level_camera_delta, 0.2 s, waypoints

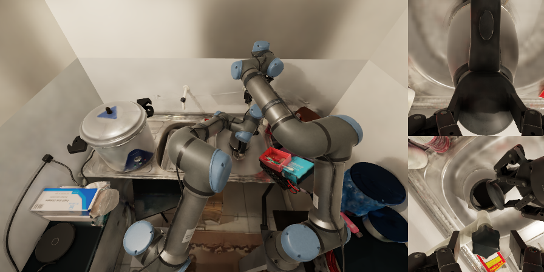R 264 644 841, 0 100 0, -57 0 -82, 57. L 260 813 785, 2 87 50, -100 1 4, 58. Camera 951, -1 76 65, 100 1 0

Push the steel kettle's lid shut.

R500481500500498500501 L501509519500500500499
